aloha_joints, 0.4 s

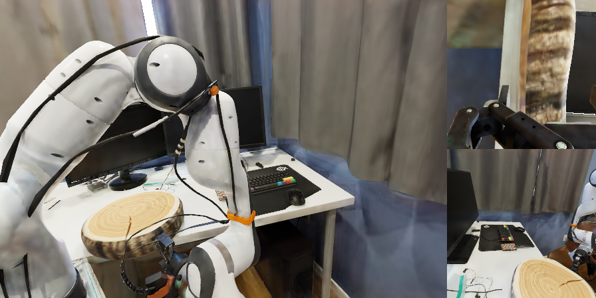R joints -17 47 -11 -140 64 91 -101, 253 102 38, -3 100 -8, -1 8 100, 88. Camera 61 -472 533, 63 71 -32, 72 -68 -9
[-0.291, 0.824, -0.186, -2.449, 1.123, 1.586, -1.755, 1.00]

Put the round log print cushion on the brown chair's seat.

[-0.288, 0.818, -0.185, -2.460, 1.124, 1.593, -1.758, 1.00]
